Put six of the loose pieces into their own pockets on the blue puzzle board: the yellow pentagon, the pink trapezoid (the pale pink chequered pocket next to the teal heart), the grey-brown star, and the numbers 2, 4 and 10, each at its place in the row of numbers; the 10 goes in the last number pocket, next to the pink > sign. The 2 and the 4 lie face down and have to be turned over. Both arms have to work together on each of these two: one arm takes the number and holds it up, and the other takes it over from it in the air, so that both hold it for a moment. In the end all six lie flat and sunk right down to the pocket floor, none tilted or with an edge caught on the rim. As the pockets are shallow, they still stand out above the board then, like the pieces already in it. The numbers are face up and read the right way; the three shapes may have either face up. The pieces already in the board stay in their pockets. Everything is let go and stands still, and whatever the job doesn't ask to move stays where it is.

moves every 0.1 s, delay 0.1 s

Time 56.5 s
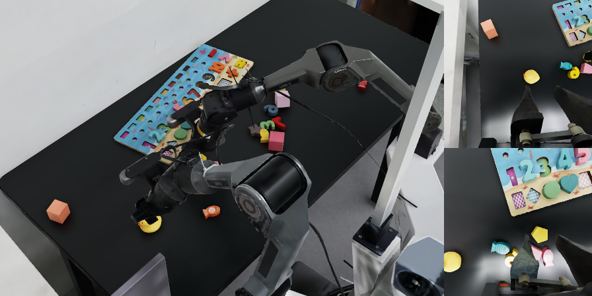C549 R483777485481596522572498569050 L462760433469588535575500566049

R498496503
R499496503
R499496502
R499497501
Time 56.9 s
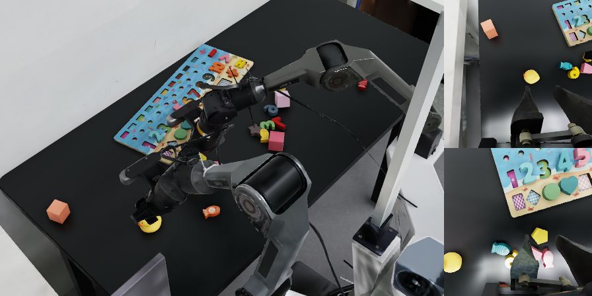C549 R482776486479595522572499570050 L462760433469588535575500566049

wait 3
R500504501
R500508502
R500509502
R500510501500501501500
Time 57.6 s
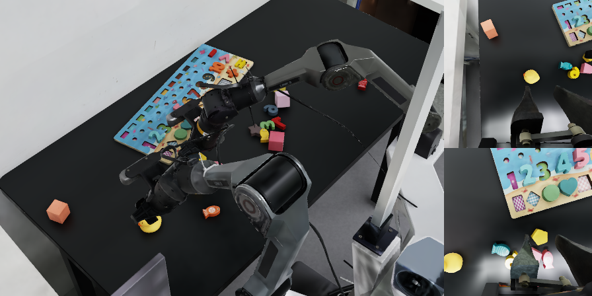C549 R482777486479595522572500569050 L462760433469588535575500566049

R500511501
R501513500
R501513500
R501512500
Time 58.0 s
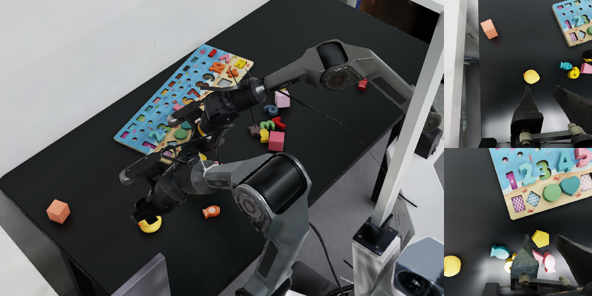C549 R482778486477595522572501569050 L462760433469588535575500566049

R501510500
R502508500
R502507500
R502507500
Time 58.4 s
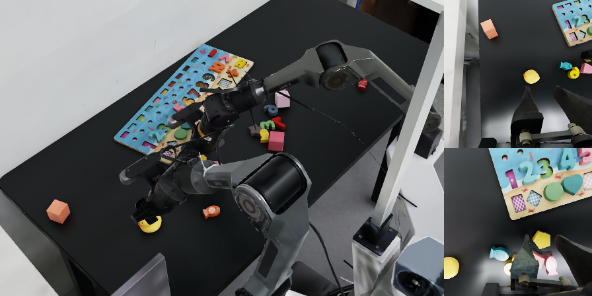C549 R482780486477595522573501569050 L462760433469588535575500566049

R501506500
R501504500
hold
hold
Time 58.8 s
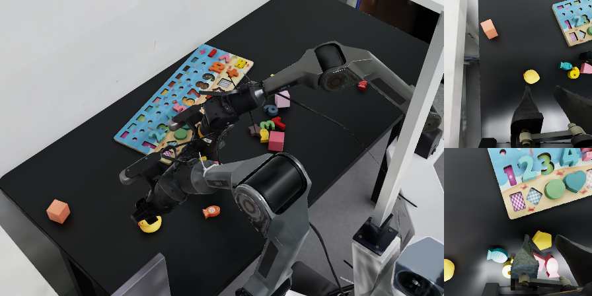C549 R482781486478595523572500569050 L462760433469588535575500566049

hold
R500500500499500500460
R500500500500500500460
R500500500500500500465
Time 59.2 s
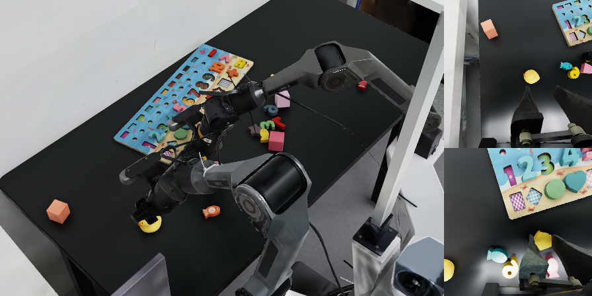C549 R482781486478595523573500569034 L462760433469588535575500566049

R500500499500500500469
R500500499500500500469
R500500499500500500469
R500489500
R500478500
R500468500
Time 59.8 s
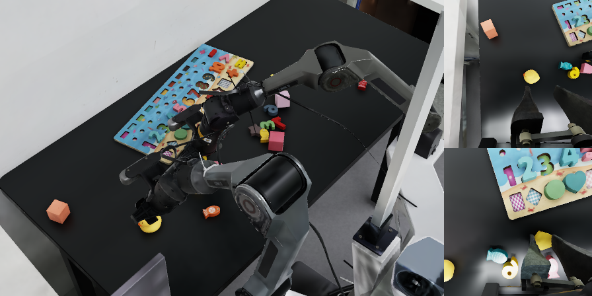C549 R482781487478595523573500569032 L462760433469588535575500566049

R499459499
R500468506499494498490
R501480514498488496490
R503491526497479493490
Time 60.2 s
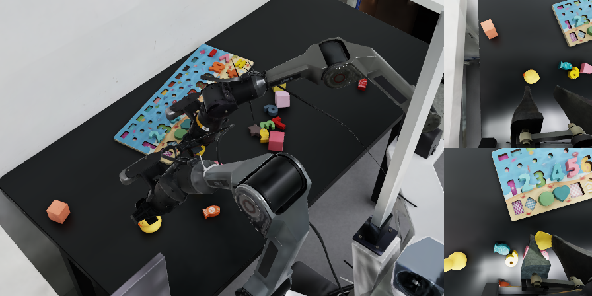C549 R482772488478595523570499571032 L462760433469588535575500566049

R503494537497473492490
R502494542497469494490
R502493542496467495490
R501492540496466498490
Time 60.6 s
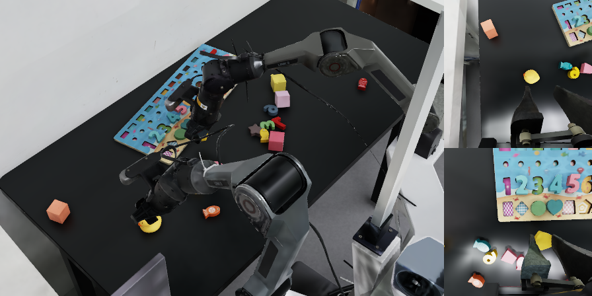C549 R484772503483598512544496590032 L462760433469588535575500566049

R500492539496466500490
R500492539497466503490
R499492539498466505490
R499493539499465507490
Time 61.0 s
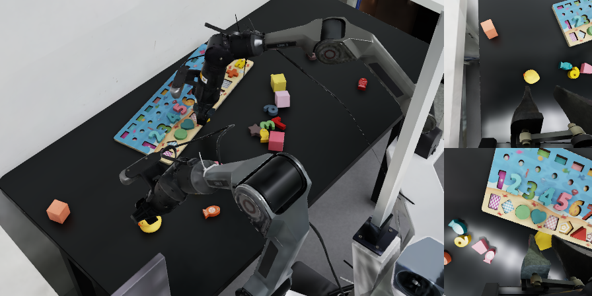C549 R485772515482598502513500599032 L462760433469588535575500566049

R497493539499465509490
R496497539500466511490
R497500538502467512490
R497507522501477509490
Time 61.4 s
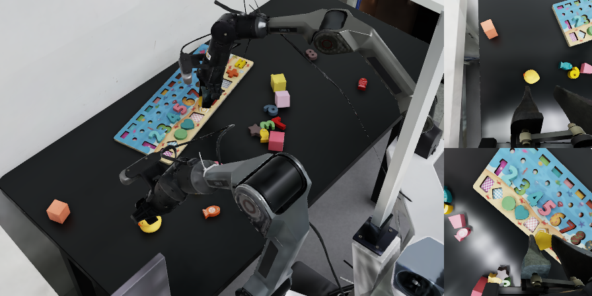C549 R485772530475596492475501597032 L462760433469588535575500566049

R494511508501487507490
R493509499500495504490
R494507492499498503490
R495505491
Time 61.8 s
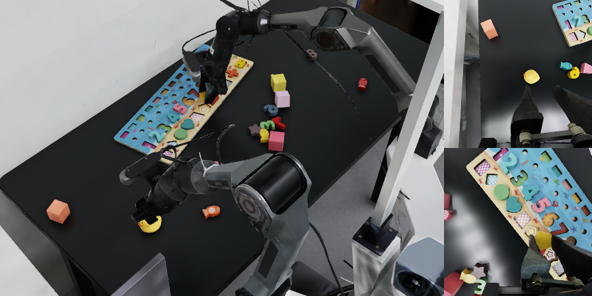C549 R485775536470595490462498592032 L462760433469588535575500566049

R495504491
R495501492
R496501493
R496500494
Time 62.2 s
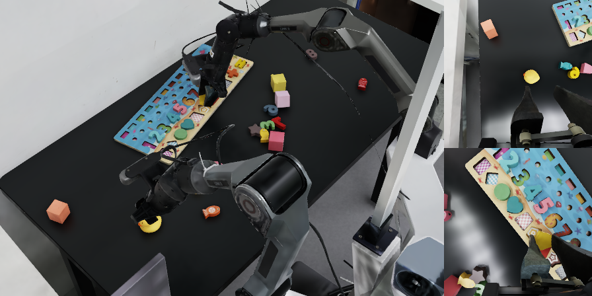C549 R485777535470595490462498592032 L462760433469588535575500566049

R496499494
R496499494
R496498494
R497498495
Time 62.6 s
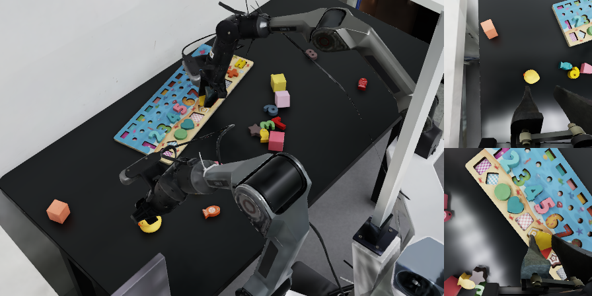C549 R485777534470595489461498592032 L462760433469588535575500566049

R498499497
R498499499
hold
hold
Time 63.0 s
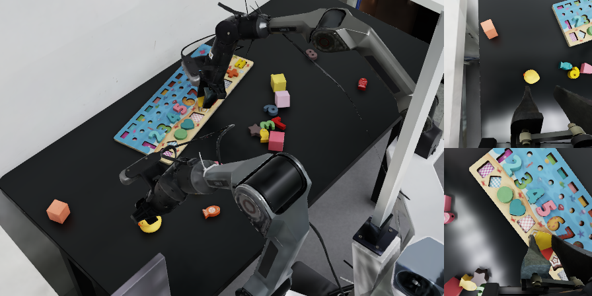C549 R484777533469594488461499592032 L462760433469588535575500566049

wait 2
R500502499
R500504497500499499490
R500506496
R501508495499499498490
R501506497
R501503499
hold
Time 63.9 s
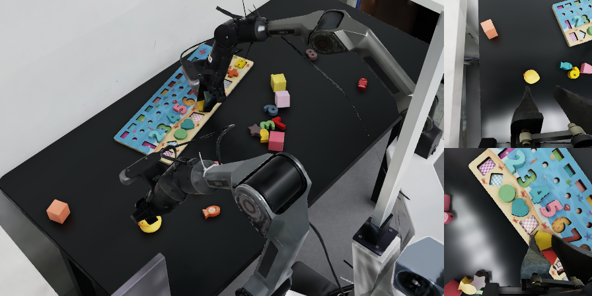C549 R484779532470595487460500592032 L462760433469588535575500566049

hold
hold
hold
hold
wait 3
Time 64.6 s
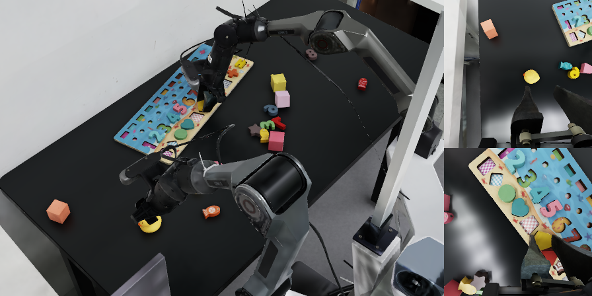C549 R484779532471595487460500592032 L462760433469588535575500566049

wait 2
R501503500
R501505499
R501505499
R501506500
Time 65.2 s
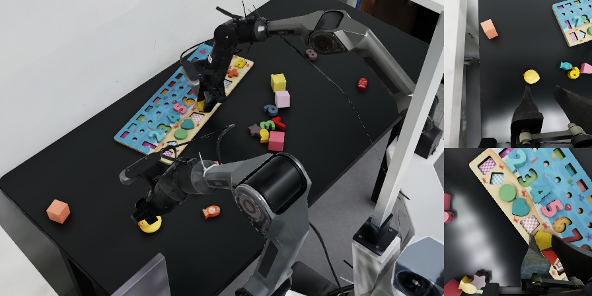C549 R485780532471595487460500592032 L462760433469588535575500566049

R500505500
R500504500
R501504500
R501504500
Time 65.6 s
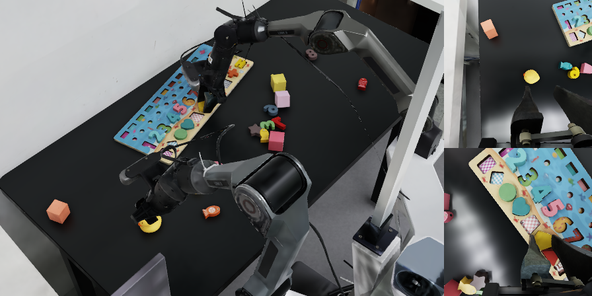C549 R485780532471595487460500591032 L462760433469588535575500566049

R500503500
hold
hold
hold
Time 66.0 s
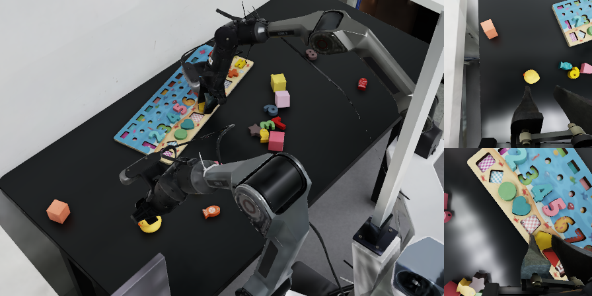C549 R485781532471595487460500592032 L462760433469588535575500566049

R500500500500500499514
R500500500500500499511
R500500500500500499509
hold
hold
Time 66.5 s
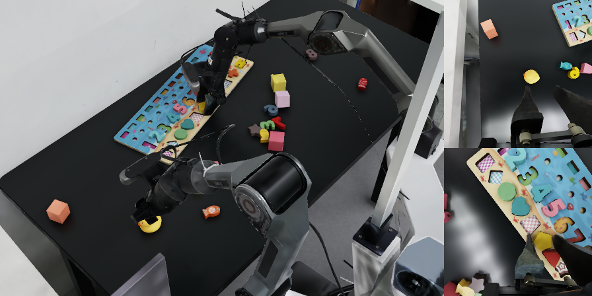C549 R484781532471595487460500592043 L462760433469588535575500566049

hold
R501489500
R501478500
R500464500
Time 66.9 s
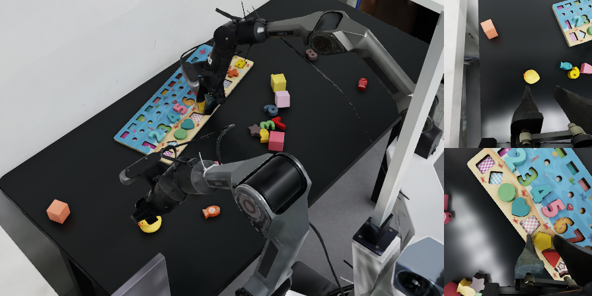C549 R484780532471595487460501592043 L462760433469588535575500566049

R500452501
R498460488501502502500
R498475475501503503500
R498488454500505504500
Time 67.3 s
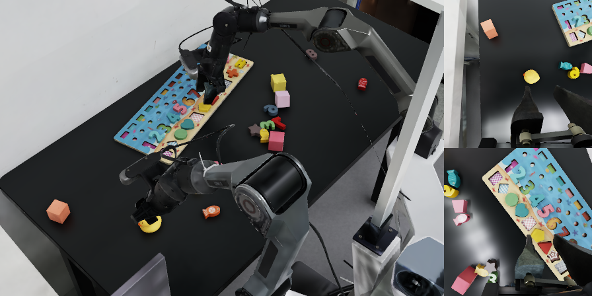C549 R485769530472595486461501592043 L462760433469588535575500566049

R498496440500506505500
R498496433500506508500
R497494432500506510500
R496492434499506512500
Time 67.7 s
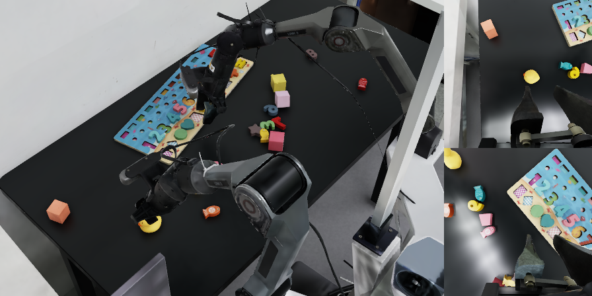C549 R485769509468594487465501594043 L462760433469588535575500566049

R496492434498506513500
R497494434497505514500
R497496434496504514500
R497505451496503512500
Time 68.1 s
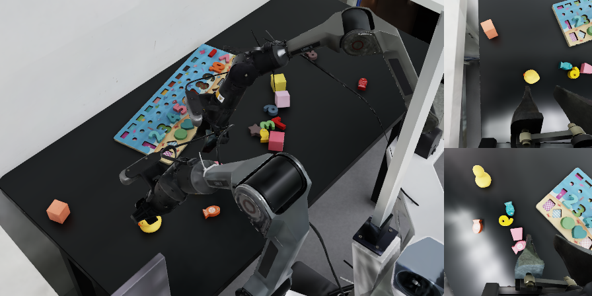C549 R485769486458590487470500595043 L462760433469588535575500566049

R497514469497502509500
R498517487499501506500
R498519499499502504500
R498513501
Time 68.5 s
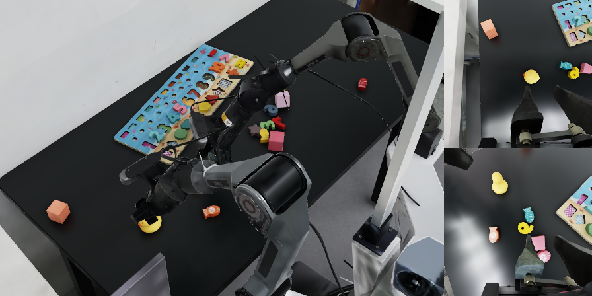C549 R485773474450586485471500596043 L462760433469588535575500566049

R498506502
R498501502
R499499503
R499499503
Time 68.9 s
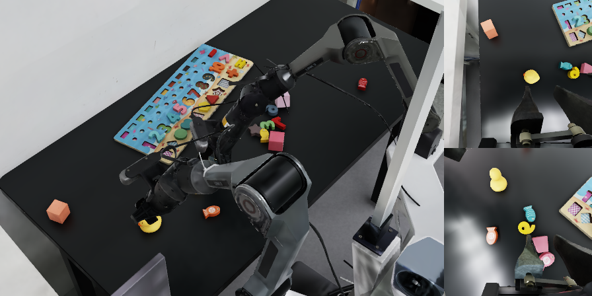C549 R485776474450585485472500596043 L462760433469588535575500566049

R499499502
R499499502
R499499502
hold
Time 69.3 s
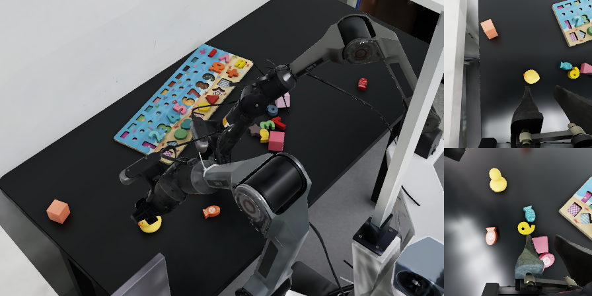C549 R485776474449585485472500596043 L462760433469588535575500566049

hold
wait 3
R500504499500501500500
R499507499
R499508499500502499500
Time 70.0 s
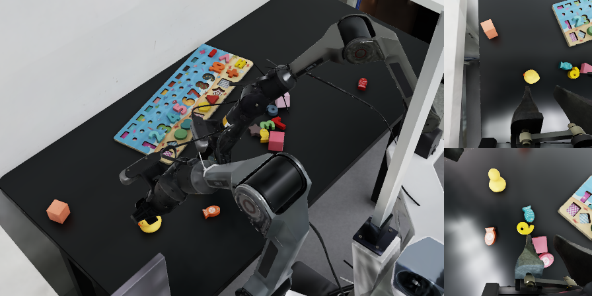C549 R485776475448584485472500596043 L462760433469588535575500566049

R500510499
R500511498
R499511498
R499512498
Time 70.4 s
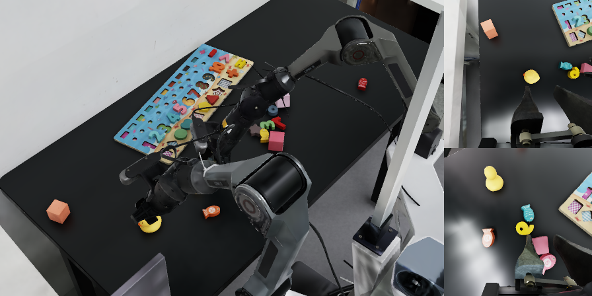C549 R485778475449585486475501597043 L462760433469588535575500566049

R499509498
R500506498
R501504497
R501504497
